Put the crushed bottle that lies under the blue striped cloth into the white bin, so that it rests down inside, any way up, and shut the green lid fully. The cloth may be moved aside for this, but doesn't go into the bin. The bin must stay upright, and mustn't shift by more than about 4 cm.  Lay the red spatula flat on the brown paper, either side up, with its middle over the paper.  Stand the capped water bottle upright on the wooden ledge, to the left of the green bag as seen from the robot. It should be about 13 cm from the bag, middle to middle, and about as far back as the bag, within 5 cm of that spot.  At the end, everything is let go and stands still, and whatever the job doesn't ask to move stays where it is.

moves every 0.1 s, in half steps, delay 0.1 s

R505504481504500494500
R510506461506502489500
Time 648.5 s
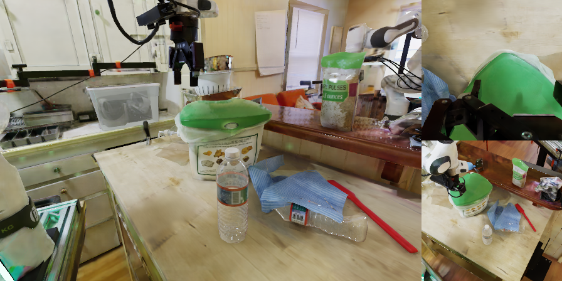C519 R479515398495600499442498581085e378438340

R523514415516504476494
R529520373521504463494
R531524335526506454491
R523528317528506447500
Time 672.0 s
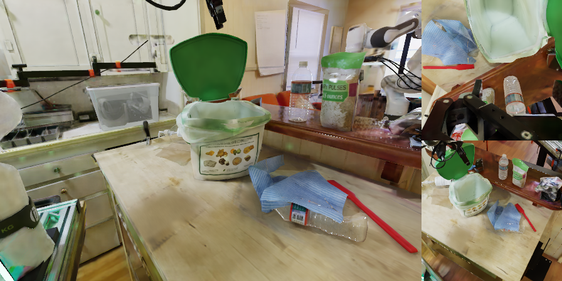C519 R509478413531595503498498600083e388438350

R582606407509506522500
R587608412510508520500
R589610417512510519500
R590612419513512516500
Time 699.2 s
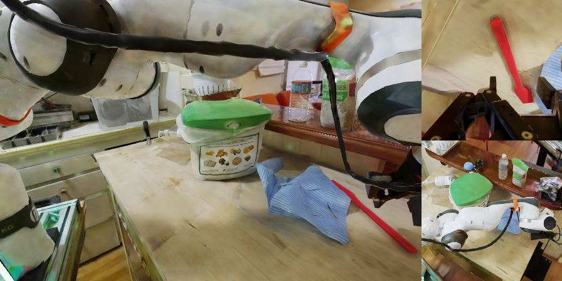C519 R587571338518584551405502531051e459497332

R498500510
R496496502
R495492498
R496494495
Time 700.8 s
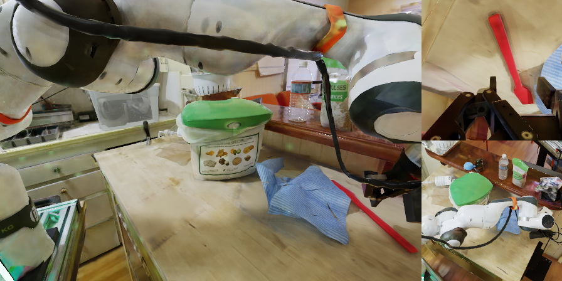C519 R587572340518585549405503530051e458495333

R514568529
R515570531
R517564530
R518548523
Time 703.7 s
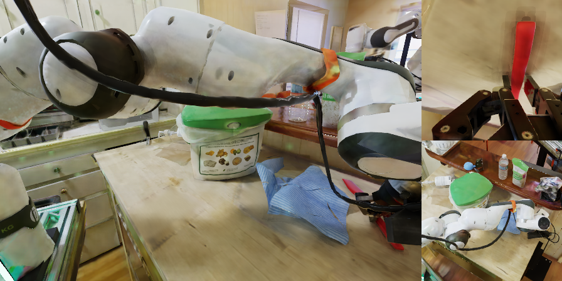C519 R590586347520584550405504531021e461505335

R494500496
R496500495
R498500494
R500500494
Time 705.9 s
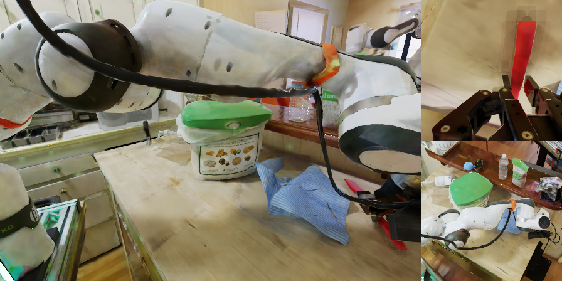C519 R590582342520586547405505532021e460501334

R459430398508500503490
R442422418508500503490
R431414444507502501490
R421404483507504501490
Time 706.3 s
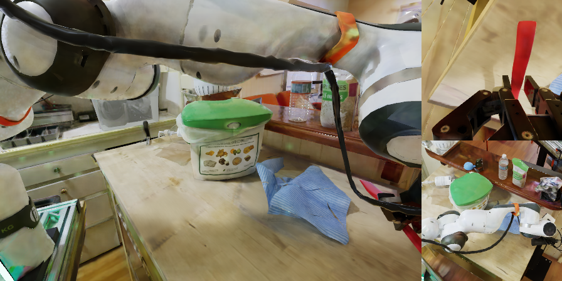C519 R586574327522586547406505535021e458495330

R414396512507506501490
R406390535506508500490
R400390546504512498490
R391386555504516498490
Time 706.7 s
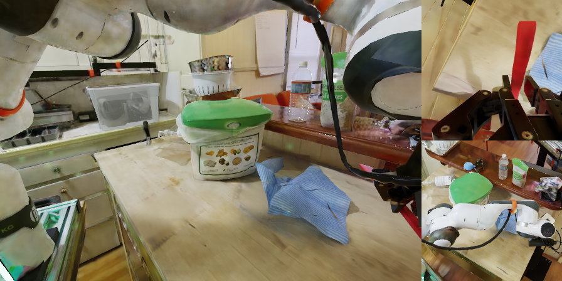C519 R576558326524585547408504539021e448475332

R383382558504520500490
R374378566503524501490
R367376571503526501490
R362380584503528501490
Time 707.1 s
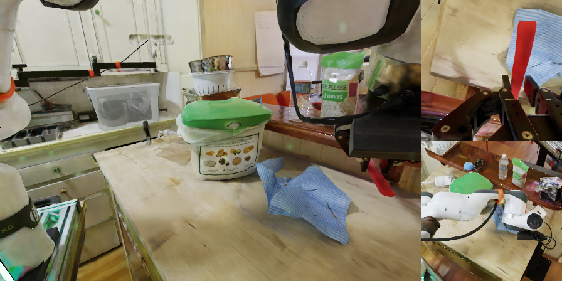C519 R564543332528585545412504548021e434458337

R359384594504528500490
R358394605504530498490
R360402611504532498490
R363412618503532497490
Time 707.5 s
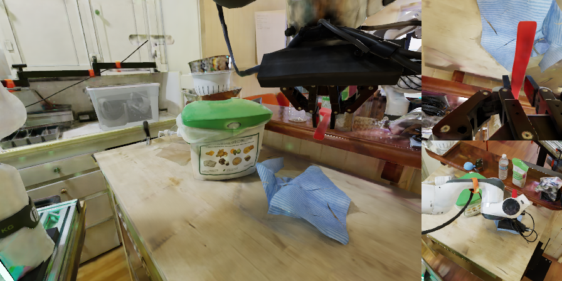C519 R547526345533585540420503560021e411444340

R365418624503534497490
R371426626501534497490
R373430627501534497490
R379436626502534495490
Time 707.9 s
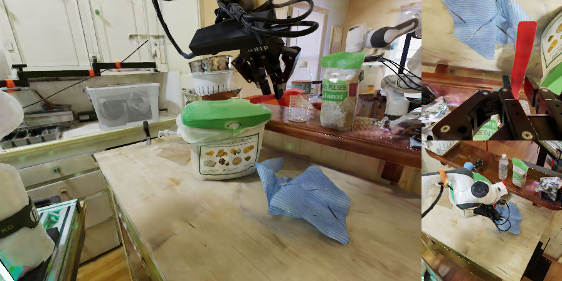C519 R528516364538586535430502572021e387438340

R384440627502536495490
R385448624502536495490
R386452621500536496490
R388458616500538496490
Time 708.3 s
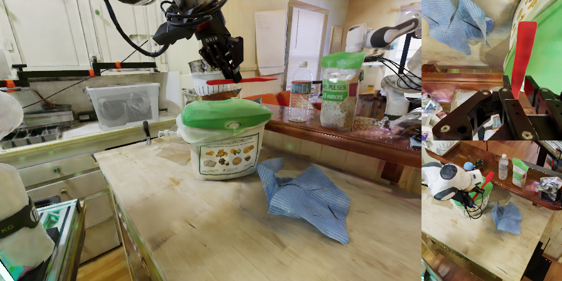C519 R510509387543585529442502582021e367439341

R392462610500538496490
R391472608500538496490
R391478608498538496490
R387488608497538499490
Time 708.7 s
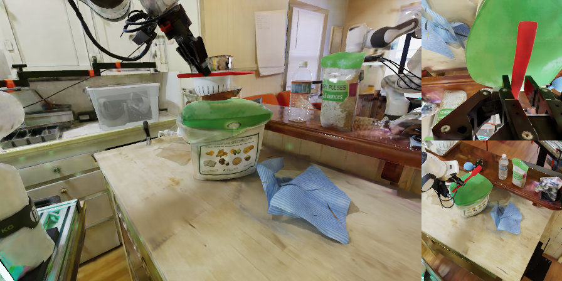C519 R492506407549585522456502590021e353443344

R387492608497538499490
R386502606499536498490
R388508605499536498490
R393520606499534498490
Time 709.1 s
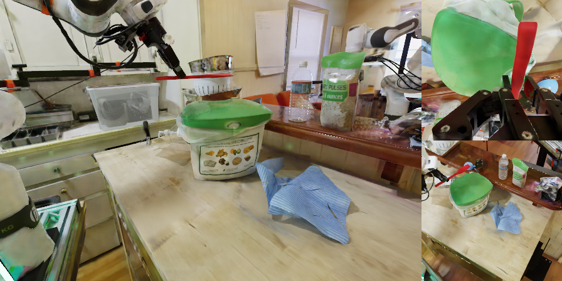C519 R470509427552585512473502596021e341449349

R395530607497534499490
R406550602498532501490
R415568598500530500490
R437592583500526500490
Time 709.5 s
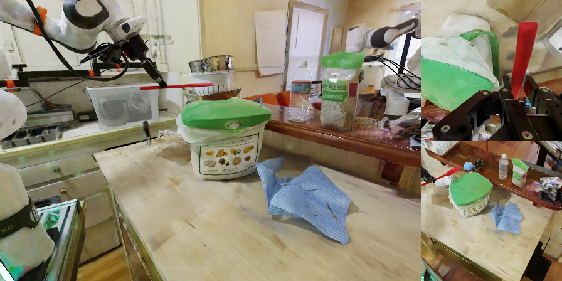C519 R455517440554584505486503599021e335453354

R452608572501524502490
R472622557503520501490
R488634548505514502490
R495640541506510504490
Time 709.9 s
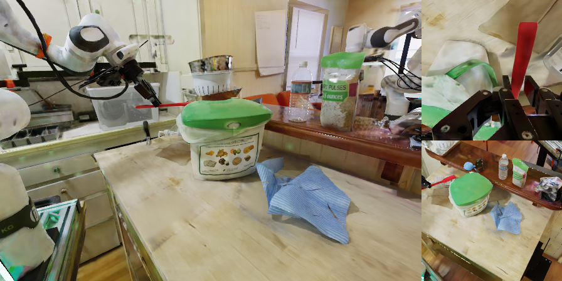C519 R447539446556583495499507600021e333457363

R498642538509508505490
R497624538509508507490
R494606542510506509490
R491576545512504508490
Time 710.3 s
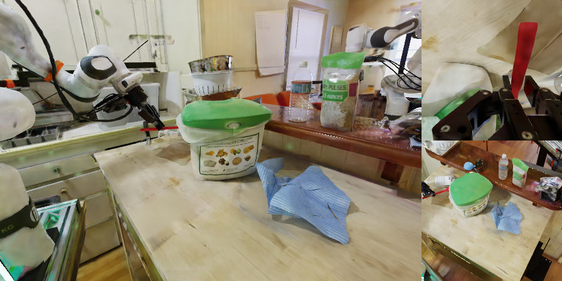C519 R448558445557582492502508600021e336459371

R488552548512502508490
R486528549512502508490
R483510548512502508490
R485502547513500510490
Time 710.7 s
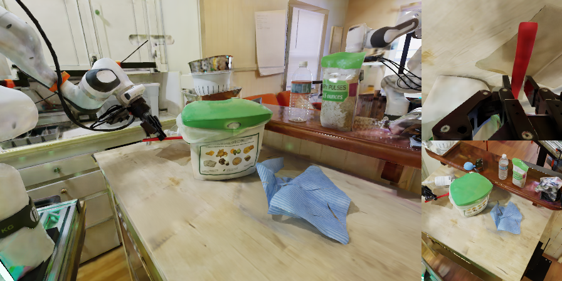C519 R448566445557582491504508600021e337460377

R486498549512500508490
R485498547512500508490
R485498547512500508490
R487496542510500509490
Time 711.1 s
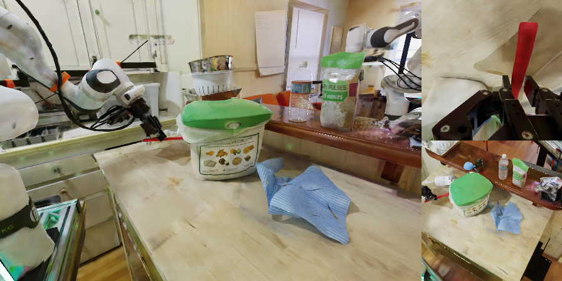C519 R447567447556583493504506600021e338460377

R492496532507500506490
R495498519
R499500507
hold
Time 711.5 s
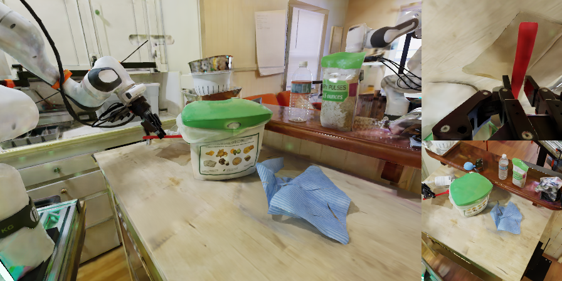C519 R447566452554584496504502600021e340459378

R498502496
R498500494
R500500494
R500500496
R500500496
R500498496
R500498496
R500498496
R501520497
R499540498
